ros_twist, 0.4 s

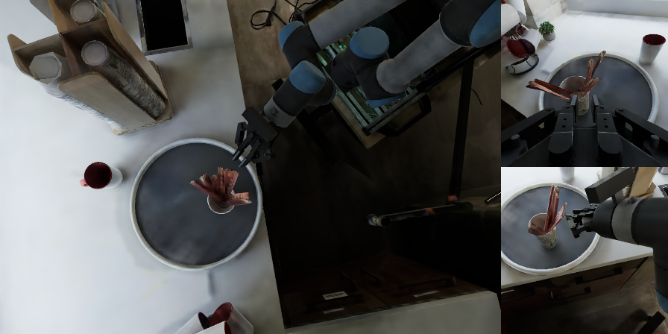R 573 78 256, 80 15 -59, 9 -99 -13, 19. Camera 620 182 1095, -6 -8 -99, -81 59 0

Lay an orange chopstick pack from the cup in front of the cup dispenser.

twist: {linear: {x: 0.028, y: -0.013, z: 0.030}, angular: {x: 0.01, y: -0.02, z: 0.04}}
gripper: {position: 0.030}
